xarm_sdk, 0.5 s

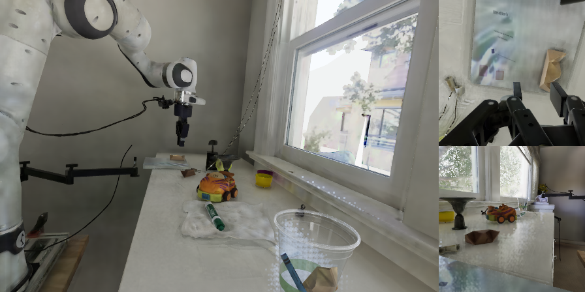R 451 430 95, 0 1 -100, -9 100 1, 37. Camera 306 -588 232, 30 95 -13, 95 -29 8
arm.set_servo_cartesian([450.8, 430.3, 94.8, 179.6, -0.2, -174.8])
arm.set_gripper_position(362)

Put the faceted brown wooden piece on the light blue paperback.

arm.set_servo_cartesian([456.8, 276.5, 90.9, 180.4, -0.3, -139.0])
arm.set_gripper_position(464)
